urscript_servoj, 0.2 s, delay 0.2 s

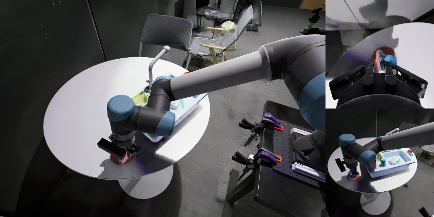R joints -161 -42 69 -124 -91 -73, 714 376 47, 13 2 -99, 99 2 13, 24. Camera 436 586 658, 30 -60 -74, -89 -45 0
servoj([-2.8166, -0.7311, 1.2025, -2.1701, -1.5925, -1.2660])
rq_move(183)

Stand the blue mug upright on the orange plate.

servoj([-2.8156, -0.7796, 1.1938, -2.1159, -1.5926, -1.2663])
